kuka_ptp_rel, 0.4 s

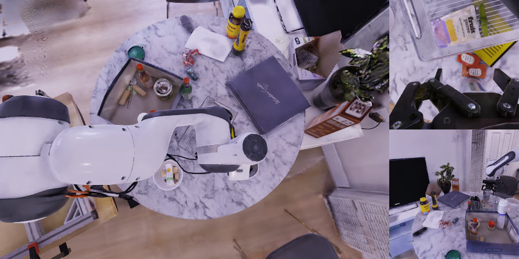R joints -30 48 8 -83 -4 127 49, 649 -274 111, -4 7 -100, 95 32 -2, 88. Camera 500 -288 942, 10 20 -98, 90 -44 0

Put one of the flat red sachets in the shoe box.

PTP_REL {A1 0.85, A2 6.41, A3 -0.70, A4 1.73, A5 -0.55, A6 5.21, A7 0.21}
GRIP(88.1)
